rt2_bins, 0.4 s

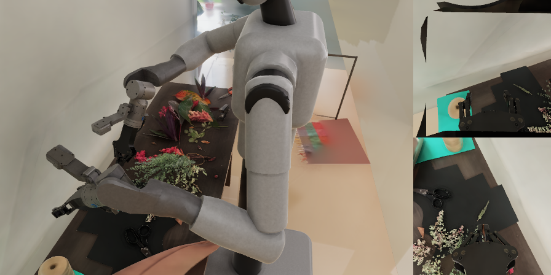R 447 91 150, 22 46 -86, 93 -38 4, 5. L 461 322 231, 77 -22 -60, -27 -96 1, 72. Camera -2 744 848, 18 -76 -62, -97 -23 0

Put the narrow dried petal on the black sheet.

0 128 158 104 132 128 103 248 128 128 128 128 128 128 0
